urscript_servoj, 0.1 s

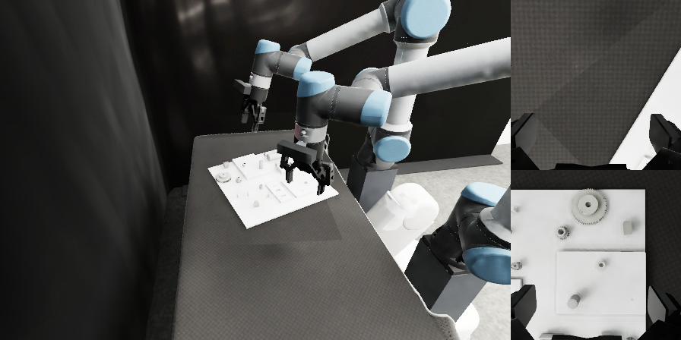R joints -201 -87 113 -128 -80 -38, 550 -274 207, 26 9 -96, 31 -95 0, 85. L joints -213 -92 113 -111 -90 -78, 449 119 207, 0 0 -100, 71 -70 0, 85. Camera 672 709 696, -12 -81 -57, -99 15 -1
servoj([-3.5114, -1.5216, 1.9776, -2.2394, -1.3978, -0.6631]) # right
rq_move(1) # right
servoj([-3.7161, -1.6081, 1.9774, -1.9325, -1.5715, -1.3656]) # left
rq_move(1) # left

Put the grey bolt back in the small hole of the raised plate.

halt
